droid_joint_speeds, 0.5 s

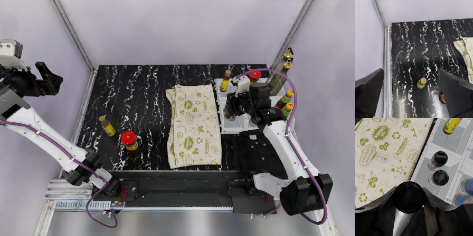R joints 11 63 56 -29 -12 -9, 314 -214 219, 74 35 -57, 44 -90 1, 40. L joints 55 82 127 -78 57 28, 249 439 475, 95 -9 -30, -9 -100 1, 86. Camera -189 13 951, 51 1 -86, 0 -100 -1

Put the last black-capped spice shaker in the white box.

[-0.15, 0.03, -0.02, 0.03, -0.07, -0.05, 1.00, 0.00, 0.00, 0.00, 0.00, 0.00, 0.00, 0.00]
